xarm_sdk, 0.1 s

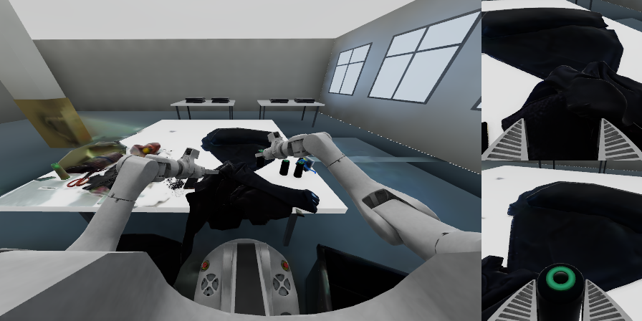R 510 -101 187, 79 31 -53, 37 -93 1, 54. L 398 202 145, 76 -33 -55, -39 -92 2, 85. Base. Camera -238 26 576, 87 0 -50, 0 -100 0
right.set_servo_cartesian([510.4, -101.0, 187.1, 179.2, -58.0, 22.5])
right.set_gripper_position(381)
left.set_servo_cartesian([397.7, 201.5, 145.3, 178.1, -56.3, -21.3])
left.set_gripper_position(602)
base.move(0.0, 0.0, 0.0)

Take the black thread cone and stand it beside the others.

right.set_servo_cartesian([537.5, -142.9, 170.4, 179.4, -57.4, 12.2])
right.set_gripper_position(91)
left.set_servo_cartesian([410.1, 254.8, 130.7, 178.6, -53.7, -13.6])
left.set_gripper_position(612)
base.move(-0.2, 0.1, 0.0)
